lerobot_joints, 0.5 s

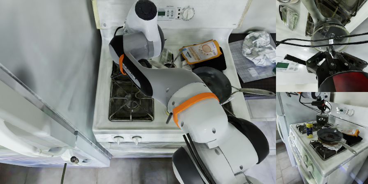R joints 36 41 -19 -66 17 135 -6, 796 341 172, 46 19 -87, -36 93 2, 16. Camera 192 325 833, 44 -3 -90, -6 -100 0
{"j1.pos": 36.0, "j2.pos": 40.9, "j3.pos": -19.5, "j4.pos": -66.0, "j5.pos": 16.6, "j6.pos": 134.9, "j7.pos": -6.4, "grip.pos": 19}

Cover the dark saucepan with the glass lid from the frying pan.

{"j1.pos": 36.8, "j2.pos": 39.0, "j3.pos": -19.2, "j4.pos": -71.3, "j5.pos": 16.8, "j6.pos": 140.0, "j7.pos": -7.6, "grip.pos": 0}
